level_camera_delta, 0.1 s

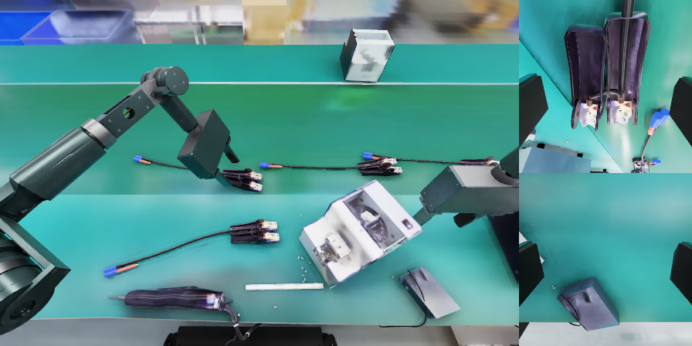R 381 449 190, -1 100 -5, 100 1 -1, 80. L -84 513 363, 42 90 -8, 19 0 98, 75. Camera 552, 0 82 57, 100 0 0

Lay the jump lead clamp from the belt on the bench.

R500500500500500500500 L507519497500500500492
